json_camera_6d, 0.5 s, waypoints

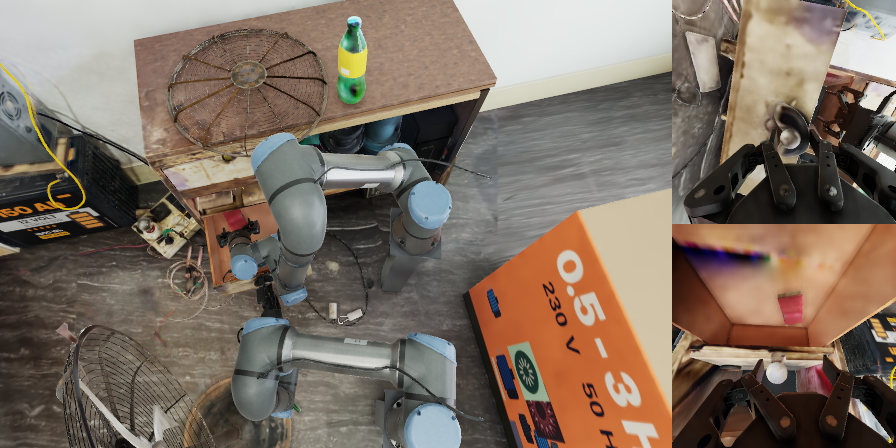R -358 4 1393, -29 -41 87, -92 36 -14, 88. L -256 213 1397, -26 -84 48, -29 -40 -87, 52. Camera 1499, 0 -39 -92
{"right": {"position": [-0.358, 0.004, 1.393], "rotation": [0.258, 0.838, 0.481, -0.921, 0.363, -0.138], "gripper": 0.088}, "left": {"position": [-0.256, 0.213, 1.397], "rotation": [-0.921, 0.363, 0.143, -0.293, -0.401, -0.868], "gripper": 0.052}}

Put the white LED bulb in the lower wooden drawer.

{"right": {"position": [-0.379, -0.103, 1.407], "rotation": [0.069, 0.702, 0.709, -0.985, 0.161, -0.064], "gripper": 0.088}, "left": {"position": [-0.256, 0.213, 1.397], "rotation": [-0.920, 0.364, 0.144, -0.295, -0.403, -0.867], "gripper": 0.036}}
